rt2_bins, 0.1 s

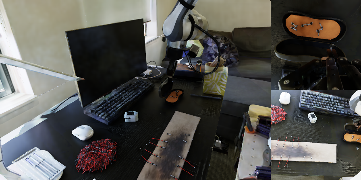R 493 -210 124, 12 3 -99, -20 98 0, 3. Camera 158 611 497, 50 -75 -44, -84 -54 -5

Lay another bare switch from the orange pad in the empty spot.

0 128 128 128 128 128 128 254
